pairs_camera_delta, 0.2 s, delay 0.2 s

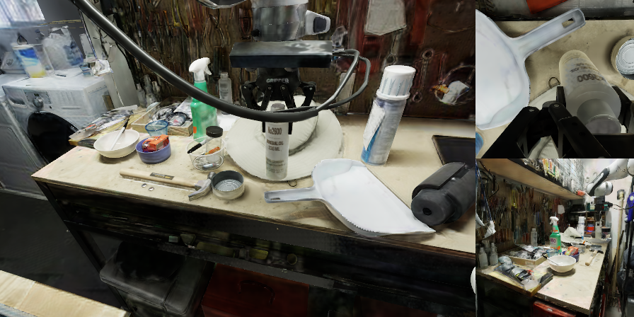R 83 -64 508, 8 84 54, -95 -10 29, 50. Camera 431, -6 -83 -56

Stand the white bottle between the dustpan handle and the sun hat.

position x=+38 y=+28 z=+18 rotation rx=+1.3 ry=-1.8 rz=+0.0 grip=-40
